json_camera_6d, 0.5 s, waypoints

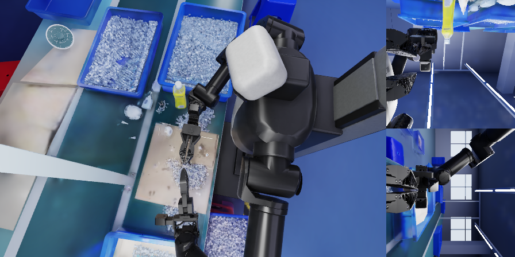R -35 139 822, -20 90 -39, -98 -19 7, 2. L -39 177 805, -8 -100 3, -6 -2 -100, 28. Camera 1047, 0 -30 -95
{"right": {"position": [-0.035, 0.139, 0.822], "rotation": [0.011, -0.400, -0.916, -0.980, -0.187, 0.069], "gripper": 0.002}, "left": {"position": [-0.039, 0.177, 0.805], "rotation": [-0.995, 0.081, 0.056, -0.058, -0.022, -0.998], "gripper": 0.028}}

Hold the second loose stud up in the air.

{"right": {"position": [-0.035, 0.139, 0.822], "rotation": [0.012, -0.400, -0.916, -0.980, -0.187, 0.069], "gripper": 0.000}, "left": {"position": [-0.039, 0.181, 0.815], "rotation": [-0.996, 0.078, 0.039, -0.044, -0.063, -0.997], "gripper": 0.028}}
